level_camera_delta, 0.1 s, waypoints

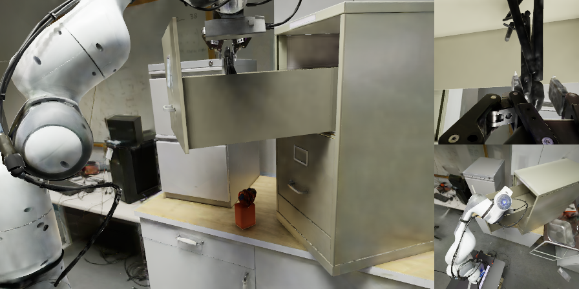R 33 -51 842, -1 65 76, -100 0 -2, 33. Camera 627, -2 25 97, 100 6 0

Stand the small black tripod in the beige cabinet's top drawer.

R496507498500499501467
